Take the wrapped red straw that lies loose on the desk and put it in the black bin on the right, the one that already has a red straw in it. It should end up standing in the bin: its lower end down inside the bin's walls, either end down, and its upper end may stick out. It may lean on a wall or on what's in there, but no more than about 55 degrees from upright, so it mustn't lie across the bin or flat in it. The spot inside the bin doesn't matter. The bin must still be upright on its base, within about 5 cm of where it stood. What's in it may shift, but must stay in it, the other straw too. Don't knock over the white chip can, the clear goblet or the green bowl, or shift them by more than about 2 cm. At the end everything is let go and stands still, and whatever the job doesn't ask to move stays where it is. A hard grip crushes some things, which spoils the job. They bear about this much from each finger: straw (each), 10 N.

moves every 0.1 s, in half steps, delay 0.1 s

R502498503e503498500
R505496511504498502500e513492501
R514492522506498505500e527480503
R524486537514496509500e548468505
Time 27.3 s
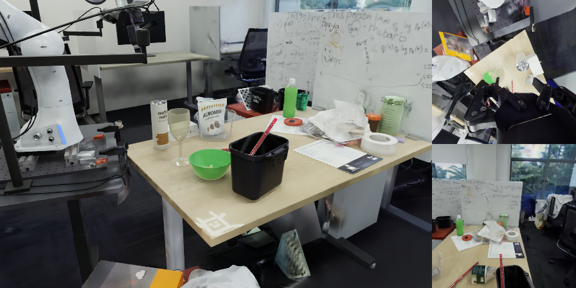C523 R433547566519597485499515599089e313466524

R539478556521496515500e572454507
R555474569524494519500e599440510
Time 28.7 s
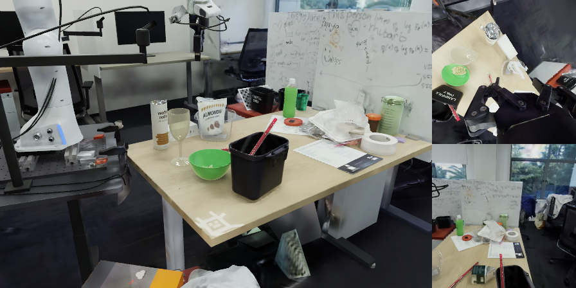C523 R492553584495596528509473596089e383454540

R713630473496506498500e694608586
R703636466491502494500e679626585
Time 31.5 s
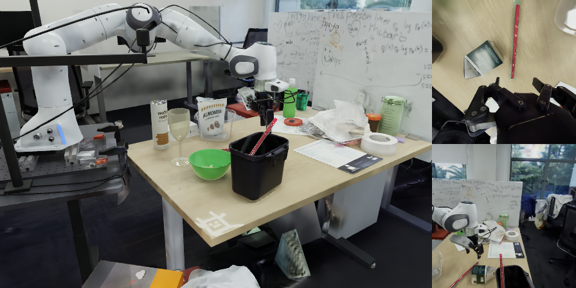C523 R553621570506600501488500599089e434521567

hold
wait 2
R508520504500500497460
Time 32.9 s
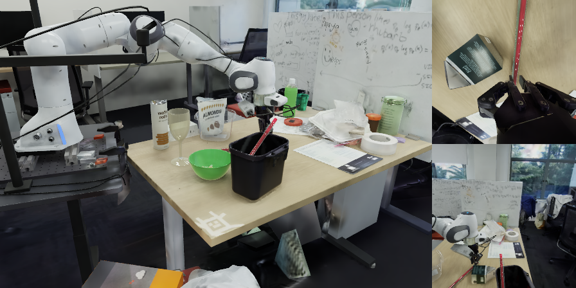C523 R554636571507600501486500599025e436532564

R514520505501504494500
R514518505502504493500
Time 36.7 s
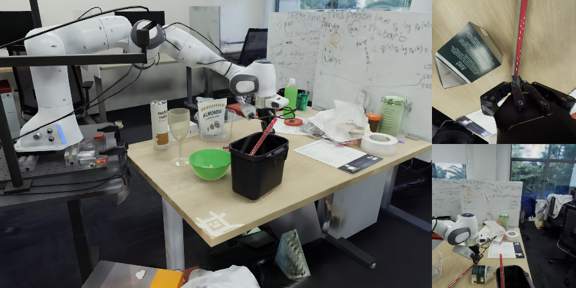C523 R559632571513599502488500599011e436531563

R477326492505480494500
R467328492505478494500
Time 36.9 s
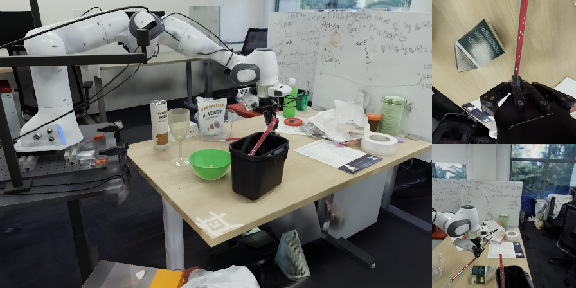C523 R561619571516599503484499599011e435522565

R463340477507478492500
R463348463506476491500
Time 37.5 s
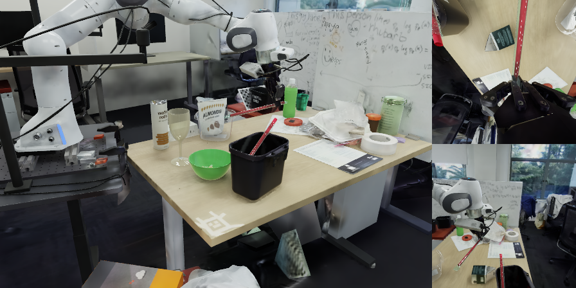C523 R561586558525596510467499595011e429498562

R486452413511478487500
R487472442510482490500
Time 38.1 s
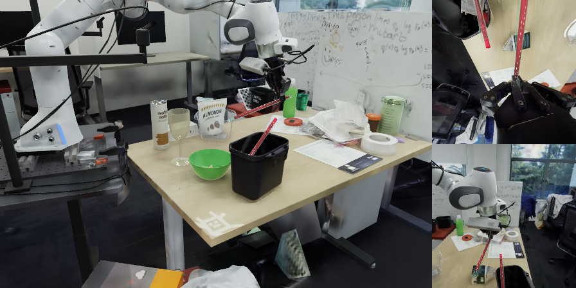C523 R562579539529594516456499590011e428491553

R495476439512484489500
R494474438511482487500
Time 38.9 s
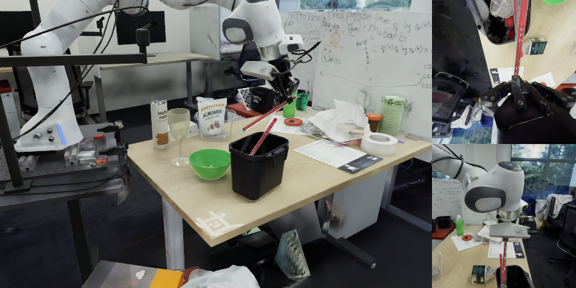C523 R562574515536590524444500583011e429489540

R497476455511482492500
R500478466508484491500
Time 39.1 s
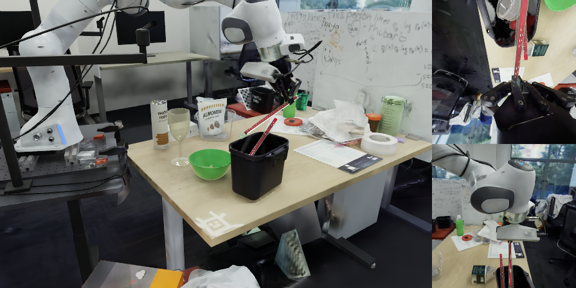C523 R562573510537589527442500581011e430489537

R501480474508486491500
R502484479508486491500
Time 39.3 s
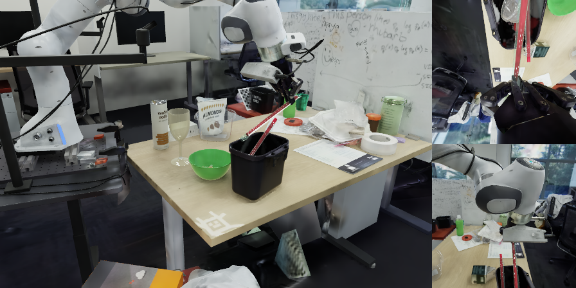C523 R562571506538588528440500580011e430489534

R501486484508488494500
R502488489508488494500
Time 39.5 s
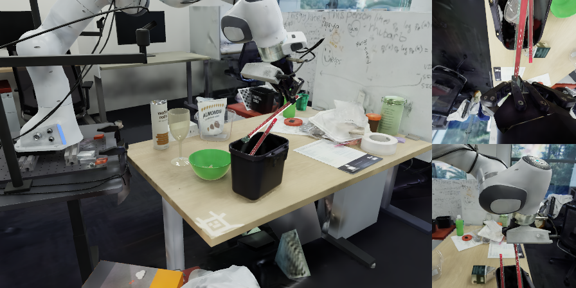C523 R562571504538587530438500579011e430489532

R503490490506490495500
R504492492506490495500
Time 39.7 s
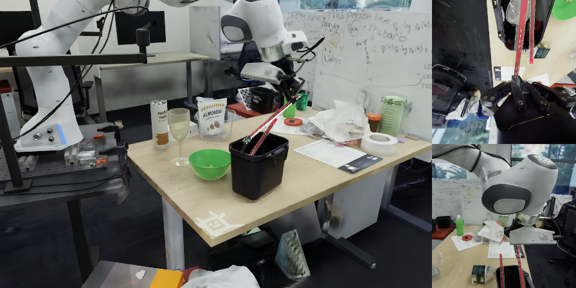C523 R562570502539587531437500578011e430489531

R504494492506492495500
R504496492506492495500
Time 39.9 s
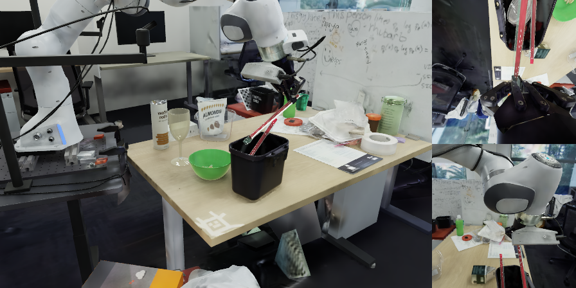C523 R562569501539587532436500577011e430489530

R505498496506492495500
R506500501505492496500
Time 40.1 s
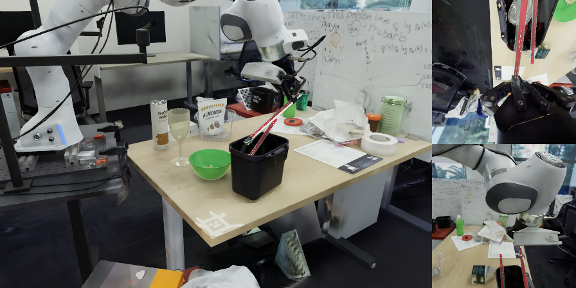C523 R562569500539586532436500577011e430489529

R506502505505494496500
R506502508503494498500
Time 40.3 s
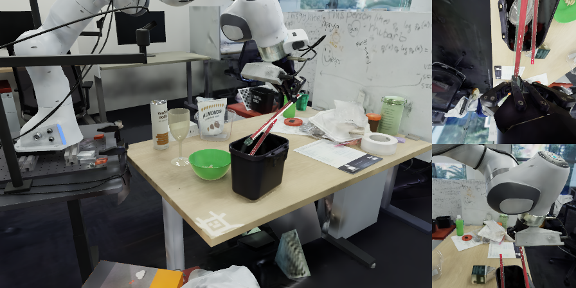C523 R562568499539586533435500576011e430489529

R507504510503494498500
R506504508503494498500
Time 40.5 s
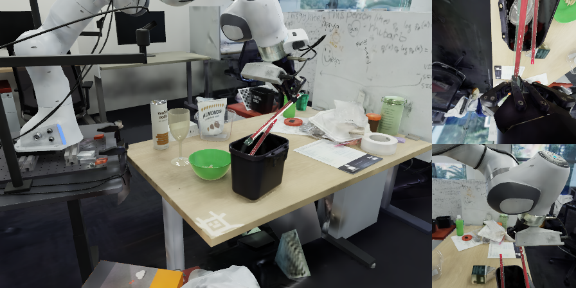C523 R562568500539586533435500576011e430489529

R505504506
R504504502
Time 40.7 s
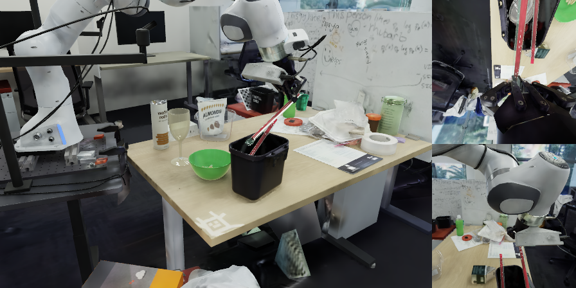C523 R562569500539585535434500575011e430490529

hold
hold
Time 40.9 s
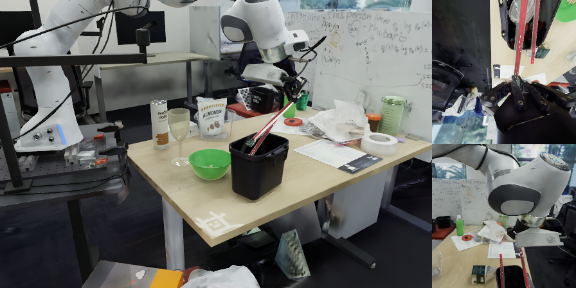C523 R562569500539585535433500575011e430490528

hold
hold
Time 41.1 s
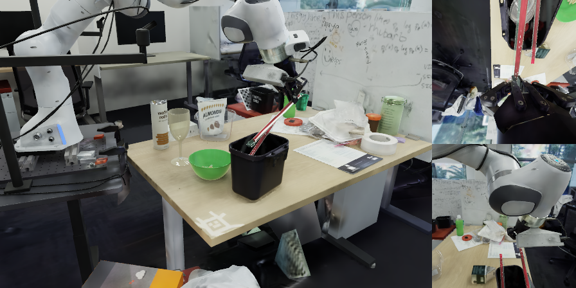C523 R563569500539585535433500575011e431491528

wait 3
R494518505508500491500
R490536510519500481500
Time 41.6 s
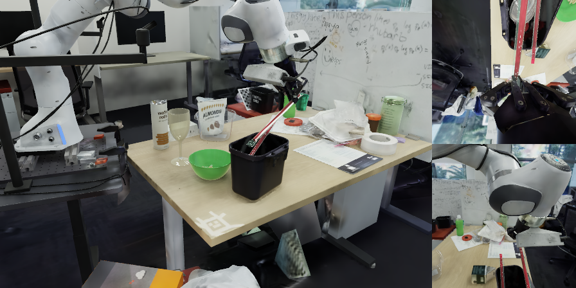C523 R563569501540584536433500574011e431491528

R480558503523500473500
R471570491525502469500
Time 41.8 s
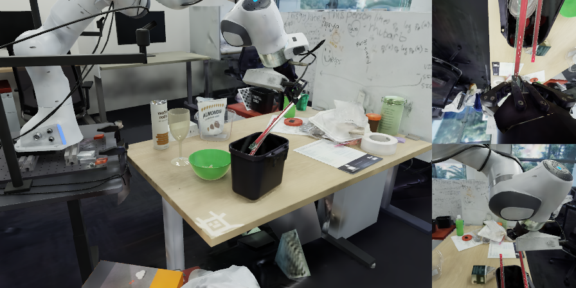C523 R563573502544579542432499574011e431491527

R461574481525502469500
R455572476526502468500
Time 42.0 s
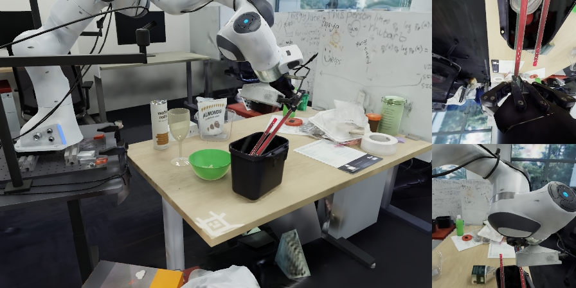C523 R562579501550572548432498573011e431491524

R463548480516502478500
R464544482513502481500
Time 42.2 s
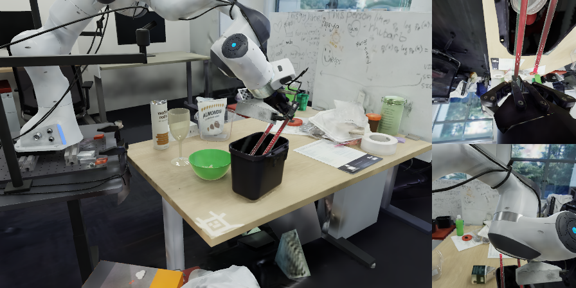C523 R559584498556564552432499574011e430492520

R467540489513500483500
R468540494514498485500
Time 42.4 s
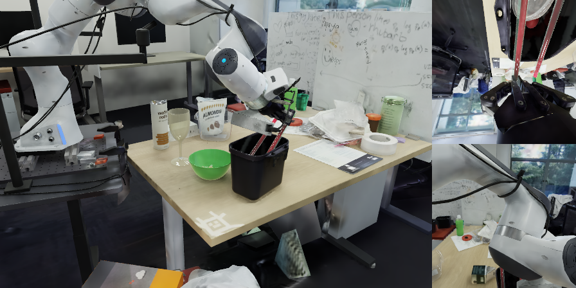C523 R558586496559560554433500574011e430492518

R471538494512498489500
R476536495507500492500
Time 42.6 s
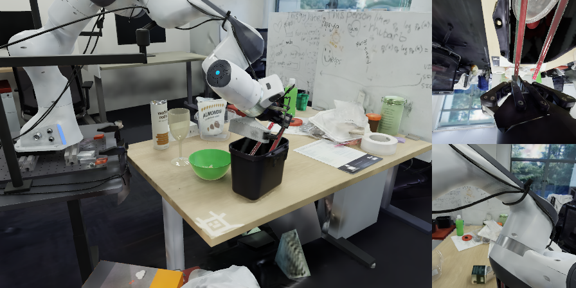C523 R556589495561555556432500574011e430493516

R482532499505500494500
R484530505
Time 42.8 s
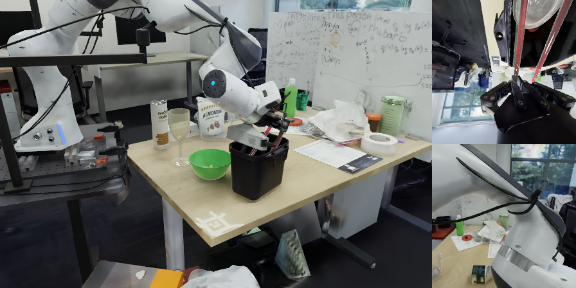C523 R556591494563553557433500574011e430494514

R484530505
R484526505502500499500
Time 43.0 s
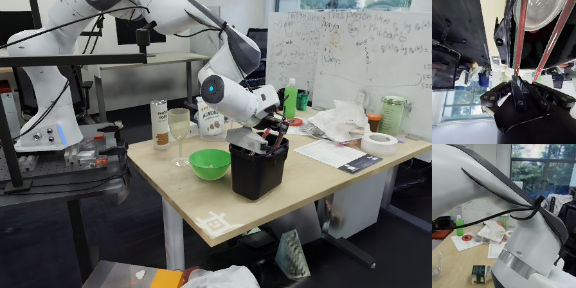C523 R556592494563552558432500574011e431495514

R485526503
R486526505
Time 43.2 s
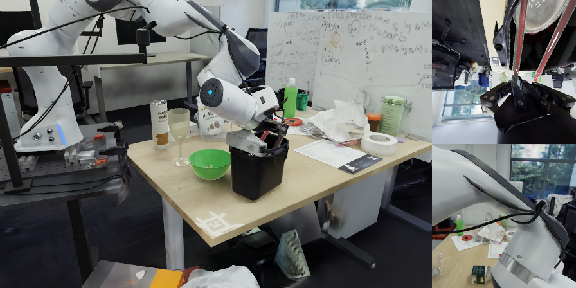C523 R555593494563551558432500574011e431496513

R486528505
R488524507
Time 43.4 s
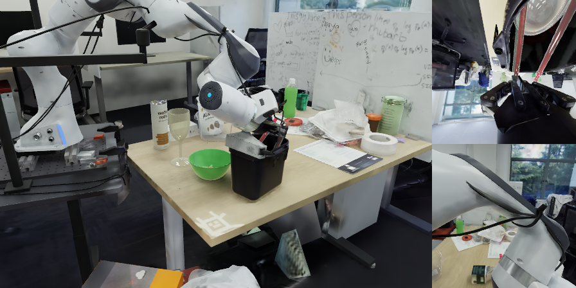C523 R555595494564551558433500574011e431496513

R489518505
R491512504
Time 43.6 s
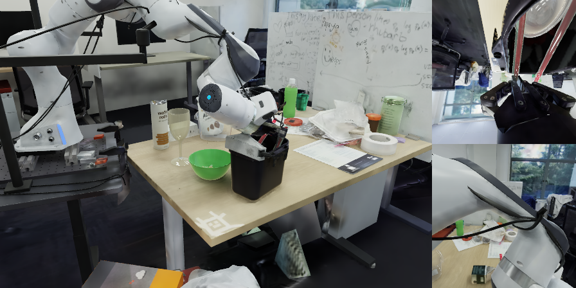C523 R555596494563551558433500574011e431497513

R491510504
R490508503
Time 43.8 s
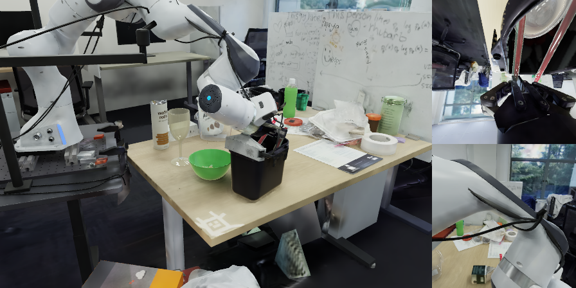C523 R555596494563551558432500574011e431497513

R490508503
R491508504
R492508503
R492504503
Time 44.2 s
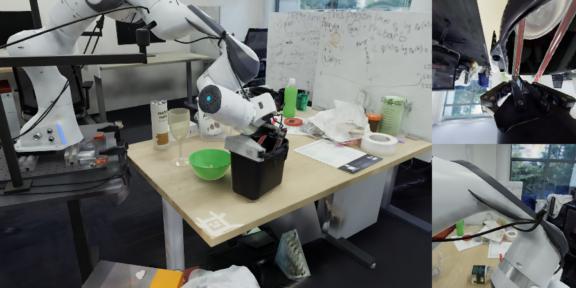C523 R554597495563551558432500574011e431497513

R496502501
hold
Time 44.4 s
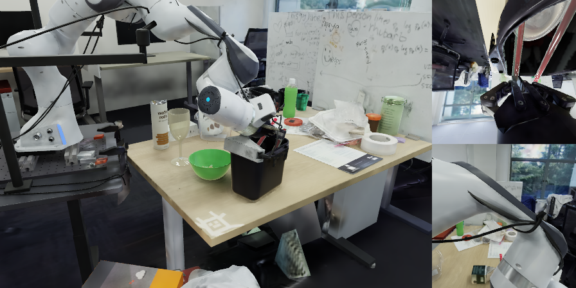C523 R554597495563551558432500574011e431497513

hold
hold
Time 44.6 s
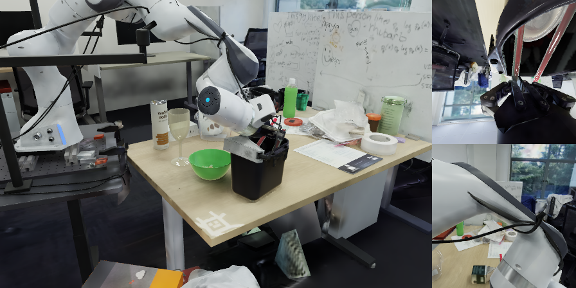C523 R554597495563551558432500574011e431497513

hold
hold
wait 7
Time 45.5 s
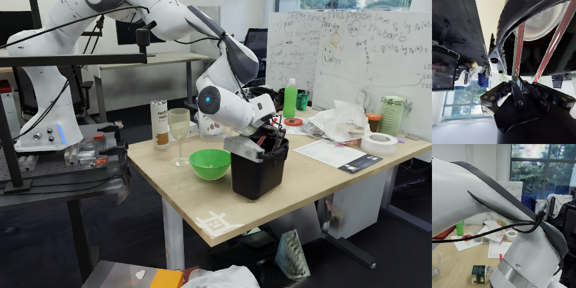C523 R554597495563551558432500574011e431497513

hold
R498502501500500500515
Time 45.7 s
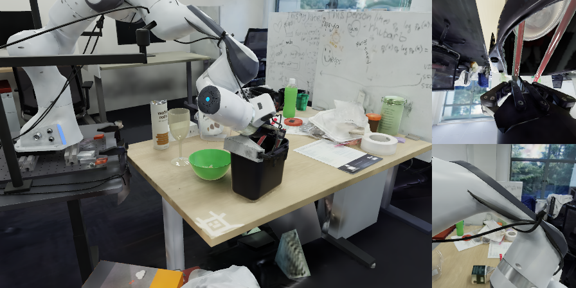C523 R554597495563551558432500574011e431497513

R498502501500500500515
R498500501500500500513
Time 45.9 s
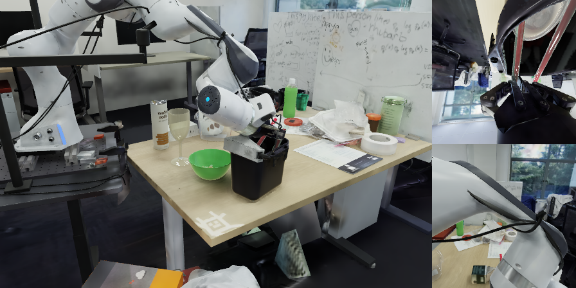C523 R554597495563551558432500574021e431497513

hold
hold
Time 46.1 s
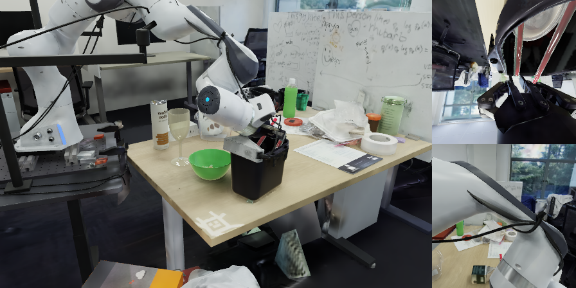C523 R554597495563551558432500574026e431496513

hold
hold
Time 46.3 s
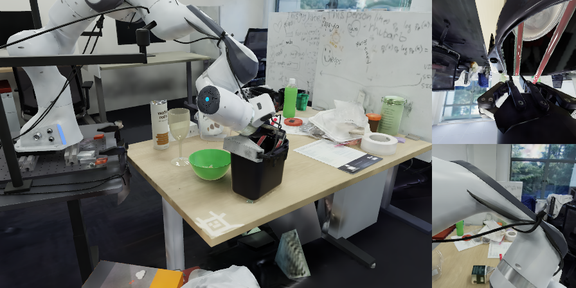C523 R554597495563551558432500574026e431496513

hold
hold
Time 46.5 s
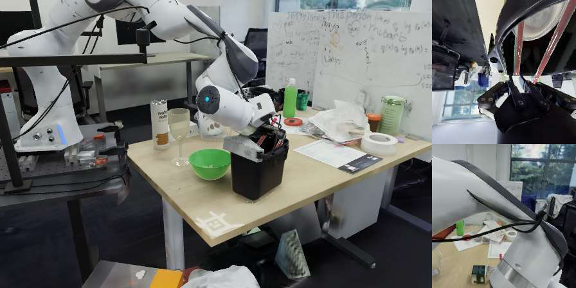C523 R554597495563551558432500574026e431496513

hold
hold
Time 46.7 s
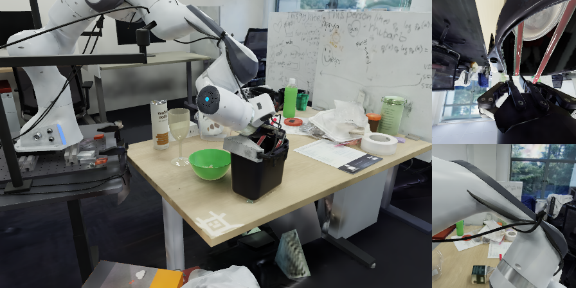C523 R554597495563551558432500574026e431496513

R500470500
R499438498
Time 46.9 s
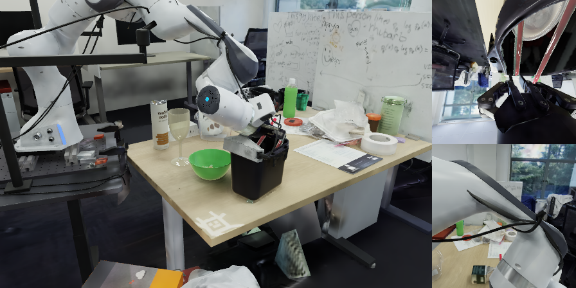C523 R554596495563551558432500574026e431496513

R496408495500500500519
R491392494500500503519
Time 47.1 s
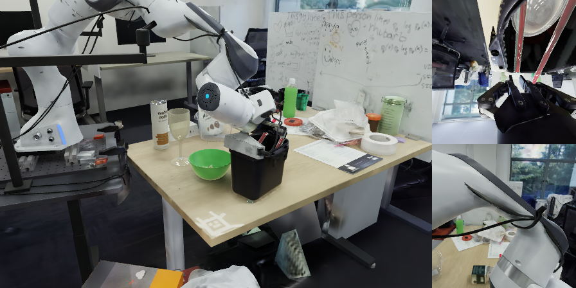C523 R555591495565550558433502574027e430493514

R486422498500500507517
R483456500501498509508
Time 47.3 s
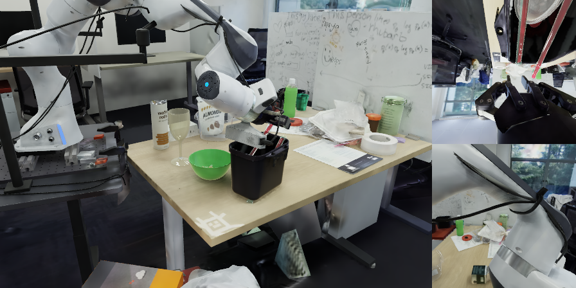C523 R555582494565550557433503574045e428490514

R482490503501498509500
R484508502501498509500
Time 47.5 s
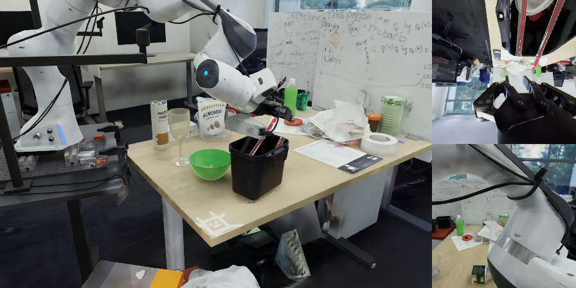C523 R555579494565550557433503574045e427488515

R488514501501498509500
R490510500500498507500
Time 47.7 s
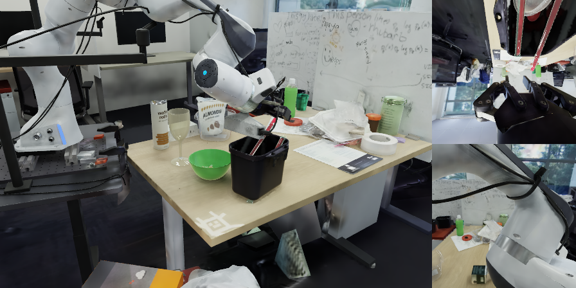C523 R554580494565550557433502574045e426487515

R494504499501498504500
hold
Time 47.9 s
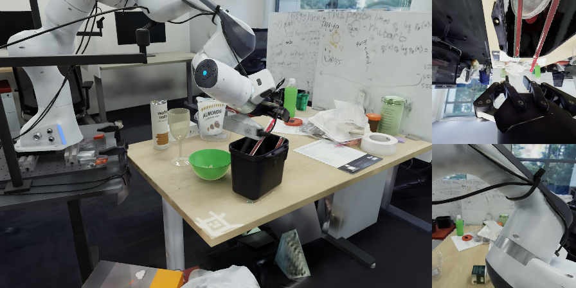C523 R553581494564551557433501574045e426487515

hold
hold
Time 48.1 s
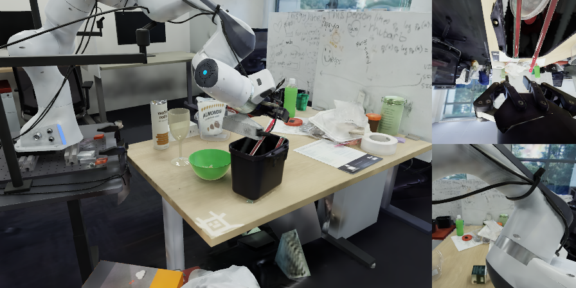C523 R553581494563551558433500574045e426487515

hold
R504500499
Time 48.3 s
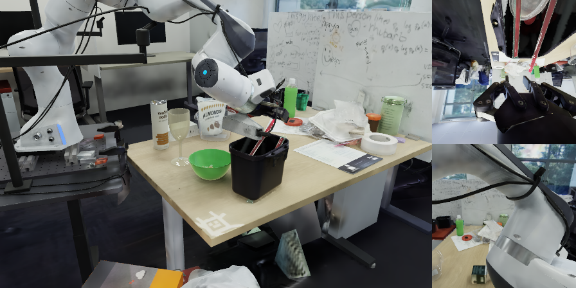C523 R553580494563551558433500574045e426487515

R504500499
R504500499
R504500499
R504500499
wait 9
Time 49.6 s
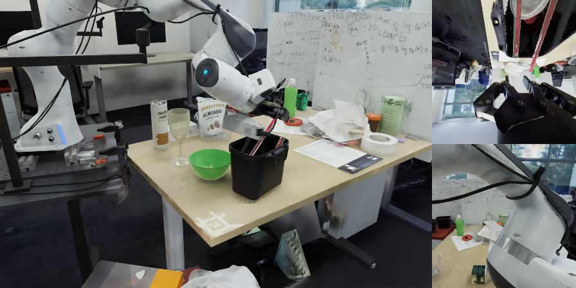C523 R553581494563551558432500574045e427487515

hold
hold
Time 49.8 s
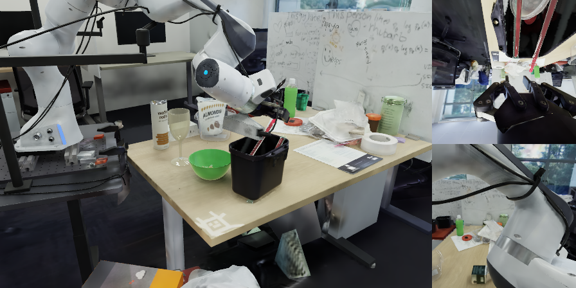C523 R553581494563551558432500574045e427488515

hold
hold
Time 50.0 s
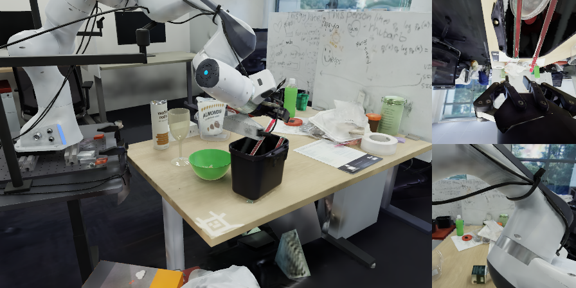C523 R553581494563551558432500574045e427488515

hold
hold
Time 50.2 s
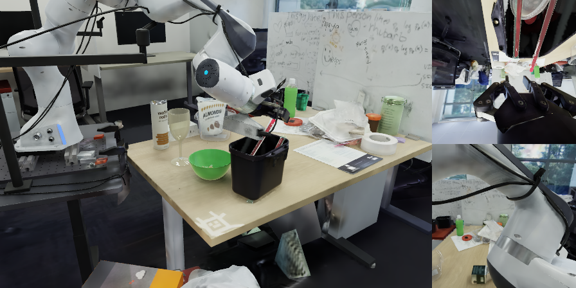C523 R553581494563551558432500574045e427488515

hold
hold
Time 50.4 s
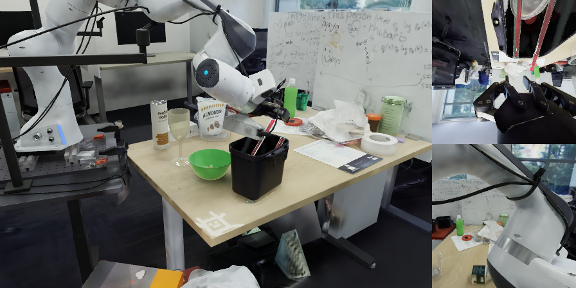C523 R553581494563551558432500574045e427488515

hold
hold
